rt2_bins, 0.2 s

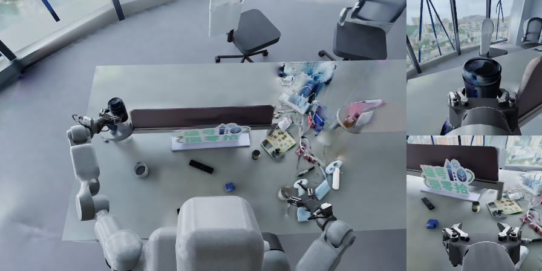R 290 -462 217, 75 29 -59, 36 -93 0, 89. L 752 428 236, 79 -43 -44, -48 -88 0, 78. Camera 17 -2 1394, 44 -3 -90, -4 -100 1

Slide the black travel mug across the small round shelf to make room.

0 128 128 128 128 128 128 0 135 128 126 128 128 128 90
